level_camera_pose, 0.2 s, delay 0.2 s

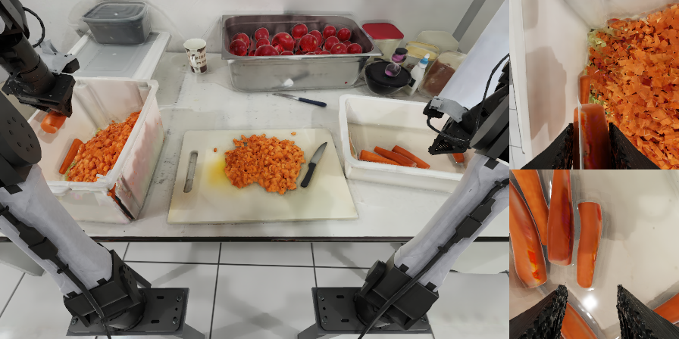R 474 475 445, -19 96 18, 66 -1 75, 44. L -428 371 447, -20 95 24, 98 21 -2, 29. Camera 562, 1 79 61, 100 -1 0
R618619361481596518566499575044 L393593362480595524598521498029

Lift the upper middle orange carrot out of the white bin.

R617619360479596517567501575043 L389599363477595522597524497000
